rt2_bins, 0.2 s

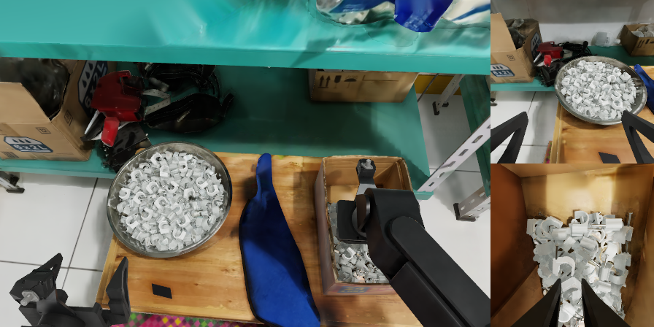R 553 -186 50, 12 5 -99, 2 -100 -5, 21. L 437 238 165, 93 2 -38, 2 -100 -1, 99. Camera 340 -21 711, 46 6 -89, 8 -100 -3

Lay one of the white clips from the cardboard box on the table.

0 128 125 145 128 129 128 242 128 128 128 128 128 128 2
